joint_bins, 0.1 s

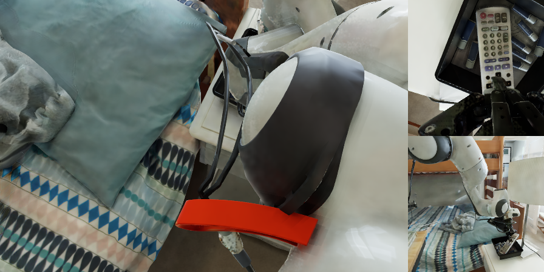R joints -18 53 23 -99 -48 158 19, 700 74 268, 25 2 -97, -32 94 -7, 0. Camera 135 13 1123, 38 15 -91, 36 -93 0

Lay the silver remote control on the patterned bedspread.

129 129 127 128 127 129 128 116
